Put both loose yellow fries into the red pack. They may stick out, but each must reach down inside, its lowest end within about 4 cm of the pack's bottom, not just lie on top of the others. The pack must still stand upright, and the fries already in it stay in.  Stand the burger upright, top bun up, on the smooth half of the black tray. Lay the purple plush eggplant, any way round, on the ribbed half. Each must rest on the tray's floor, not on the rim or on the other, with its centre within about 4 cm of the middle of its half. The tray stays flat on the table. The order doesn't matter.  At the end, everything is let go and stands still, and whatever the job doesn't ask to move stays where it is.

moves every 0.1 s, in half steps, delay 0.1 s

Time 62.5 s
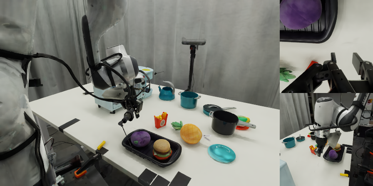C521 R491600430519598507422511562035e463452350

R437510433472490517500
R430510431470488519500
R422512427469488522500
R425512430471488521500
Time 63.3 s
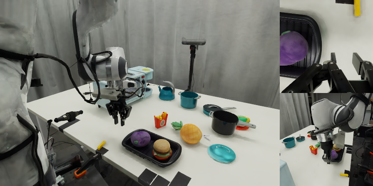C521 R471604417498599485414506551035e462451349

R445512454478492519500
R452510458480492516500
R453508460480494516500
R458506464482494516500
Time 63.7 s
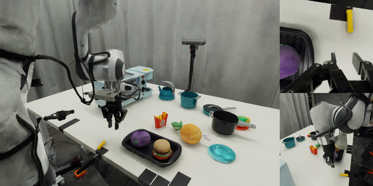C521 R466606414493598480413504548035e464452350

R461504468484494515500
R466502470485494513500
R469502472486496510500
R469502472484496511500
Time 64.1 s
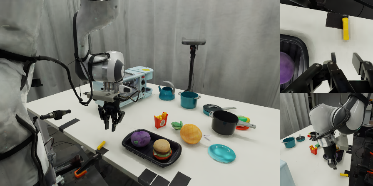C521 R462607412489597476412501547035e465453350

R466502470484496511500
R469500474486496510500
R474498476488496510500
R479496477490496507500
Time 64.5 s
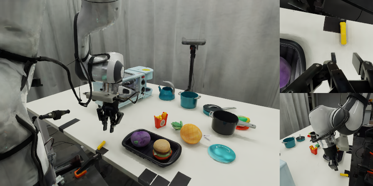C521 R460607411487596474411500546035e466454351

R481496478490496507500
R483496478489496505500
R483496478489498505500
R487496483491498505500
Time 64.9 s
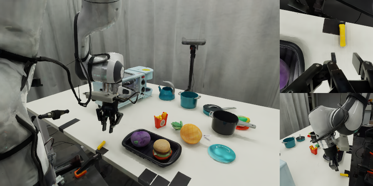C521 R459607410486595472411500545035e466454351

R490498488495498504500
R496498493
hold
hold
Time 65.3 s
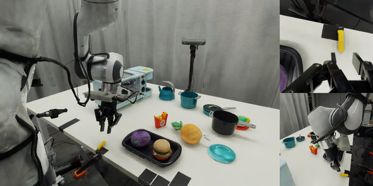C521 R458607408484594469410500544035e466454351

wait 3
R497508497
R494516495
R490532488500496500500
R488542487501494498500
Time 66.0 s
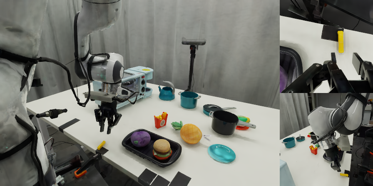C521 R457607408483594469410499544035e467455351

R492542488501494498500
R493542492503494495500
R496540495503496495500
R499536498504498493500
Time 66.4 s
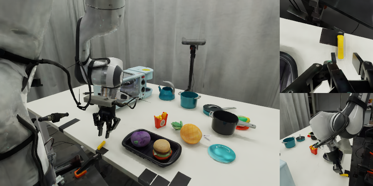C521 R455612406483593467409498541035e470457353

R501534502504500493500
R501532504504502493500
R503530503504502493500
R504528505504502493500
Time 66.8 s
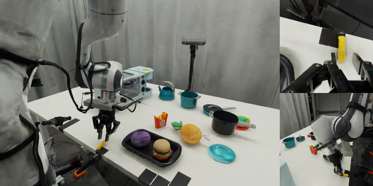C521 R455615405483593467409497540035e471459355

R504526507504502493500
R504522507504502493500
R505520509504502491500
R505516509502502491500
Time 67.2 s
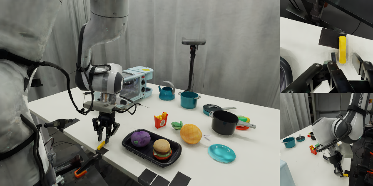C521 R455617405483593468409497540035e472460356

R505514509502502493500
R505512509504502493500
R506512507502502493500
R506510507502502493466
